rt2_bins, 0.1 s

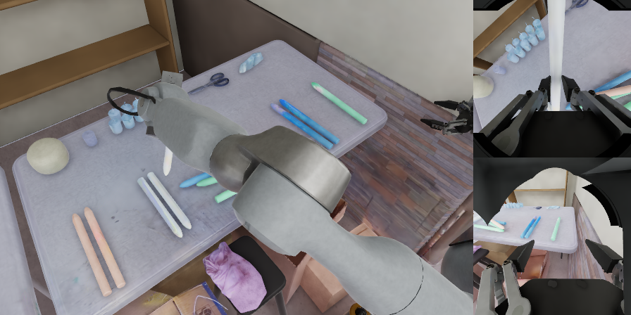R 416 -336 145, 93 25 -27, 26 -97 -2, 98. L 746 329 159, 55 -18 -81, -56 -81 -19, 23. Camera 125 513 834, 52 -33 -79, -54 -84 -1

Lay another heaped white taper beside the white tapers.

0 128 128 128 128 128 128 0 117 148 124 123 133 148 255
